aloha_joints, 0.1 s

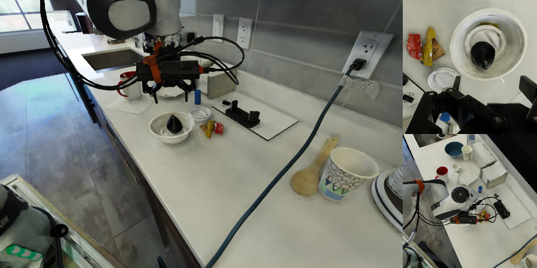R joints 7 -10 -22 -150 14 149 -62, 456 -85 132, 19 15 -97, -61 79 0, 84. Camera 71 -423 404, 67 40 -63, 51 -86 -1
[0.130, -0.172, -0.377, -2.611, 0.244, 2.595, -1.085, 1.00]

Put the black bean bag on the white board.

[0.146, -0.121, -0.380, -2.630, 0.305, 2.665, -1.100, 0.81]
